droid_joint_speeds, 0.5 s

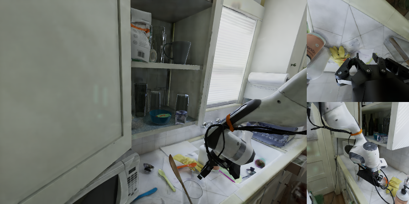R joints -6 3 -3 -150 65 168 -76, 468 -109 274, 38 12 -92, -8 99 9, 58. Camera 298 494 825, 65 -71 -27, -73 -68 5

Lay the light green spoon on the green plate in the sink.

[0.05, 0.19, 0.08, 0.28, -0.07, -0.12, -0.06, 0.34]
